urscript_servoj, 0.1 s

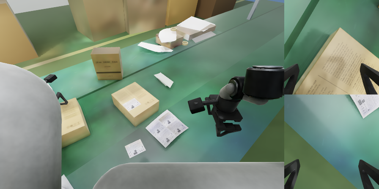R joints -57 76 -74 -143 -5 59 -62, 339 -195 227, -4 -2 -100, 100 -4 -4, 89. L joints -33 30 20 -41 -28 26 -79, 547 489 115, 34 -40 -85, -40 -88 25, 90. Torso joints 681. Base. Camera 63 59 653, 70 1 -71, 0 -100 -1
servoj([-0.9980, 1.3333, -1.2921, -2.5000, -0.0854, 1.0282, -1.0761]) # right
rq_move(4) # right
servoj([-0.5685, 0.5299, 0.3508, -0.7234, -0.4943, 0.4477, -1.3837]) # left
rq_move(1) # left
set_torso([0.681])
set_base([0.000, 0.000, 0.0000])

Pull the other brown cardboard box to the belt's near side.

servoj([-1.0148, 1.3440, -1.2858, -2.5114, -0.0801, 1.0282, -1.0863]) # right
servoj([-0.5688, 0.5256, 0.3590, -0.7234, -0.5023, 0.4417, -1.3862]) # left
rq_move(2) # left
set_torso([0.675])
